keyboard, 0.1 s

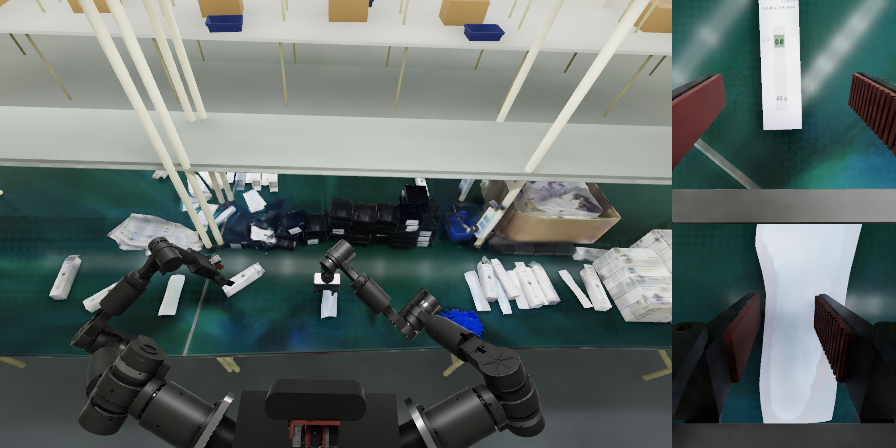R -6 1201 592, -1 97 23, 100 1 -1, 38. L -407 1134 626, 30 93 23, 63 0 -78, 83. Camera 1248, 2 78 62, 100 -3 0

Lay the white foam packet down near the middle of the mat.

R> a1 f5 s1 x10 L> z2
